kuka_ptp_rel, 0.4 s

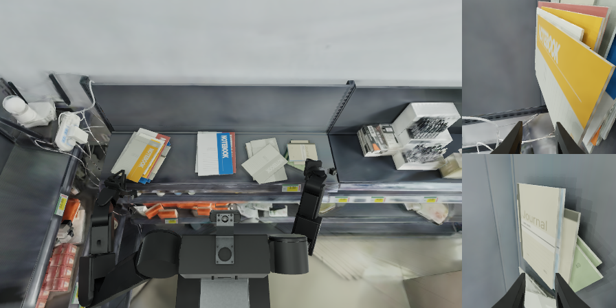R joints -18 21 -19 -108 -81 -73 36, 475 -408 77, 83 0 -56, -56 0 -83, 26. L joints -19 -45 29 109 -45 -27 19, 385 457 124, 96 -19 -23, -21 7 -97, 29. Camera -149 4 1238, 50 -3 -87, -1 -100 3

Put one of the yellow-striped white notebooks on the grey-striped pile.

R: GRIP(26.2)
L: PTP_REL {A1 -1.73, A2 9.35, A3 -0.07, A4 -7.24, A5 -5.97, A6 19.63, A7 8.92}
L: GRIP(30.3)
